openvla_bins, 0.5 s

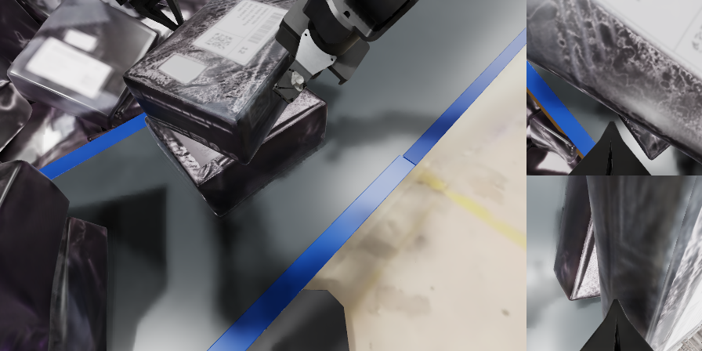R 50 -156 358, -31 11 94, -78 -60 -18, 0. L -150 -265 420, 48 48 74, 4 83 -56, 0. Base. Camera 469, -1 -50 -87

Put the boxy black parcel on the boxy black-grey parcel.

119 146 123 129 141 150 0 130 132 129 127 138 139 0 128 128 128
